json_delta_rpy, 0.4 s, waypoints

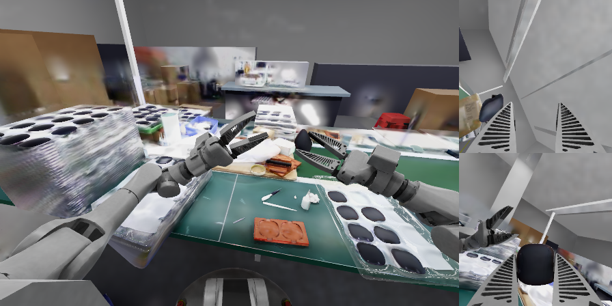R 272 -214 355, 60 77 20, 67 -62 40, 73. L 265 -58 414, 7 -83 55, -34 50 80, 83. Base. Camera -236 24 613, 87 0 -50, 0 -100 0

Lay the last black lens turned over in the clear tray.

{"right": {"position": {"x": 43.1, "y": -122.1, "z": -84.3}, "rotation": {"roll": -5.7, "pitch": 20.3, "yaw": -16.8}, "grip": 0.51}, "left": {"position": {"x": 3.6, "y": 36.6, "z": -18.1}, "rotation": {"roll": 8.8, "pitch": -2.5, "yaw": 3.4}, "grip": 0.71}}
